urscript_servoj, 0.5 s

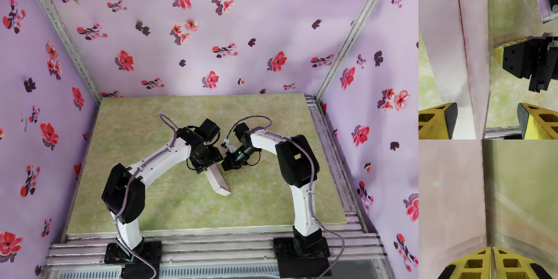R joints 23 125 83 -47 -41 2, 320 -43 23, -26 62 -75, 30 -68 -67, 0. L joints -41 103 88 -56 10 -64, 286 15 144, 11 -33 -94, 36 -87 34, 54. Camera -150 43 986, 55 -2 -84, -3 -100 1
servoj([0.4091, 2.1804, 1.4561, -0.8261, -0.7239, 0.0268]) # right
rq_move(255) # right
servoj([-0.7172, 1.7961, 1.5278, -0.9834, 0.1741, -1.1240]) # left
rq_move(106) # left

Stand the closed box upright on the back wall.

servoj([0.3398, 2.1763, 1.5270, -0.9459, -0.7206, -0.0448]) # right
servoj([-0.7505, 1.9230, 1.6925, -1.0945, 0.1164, -1.1547]) # left
rq_move(107) # left
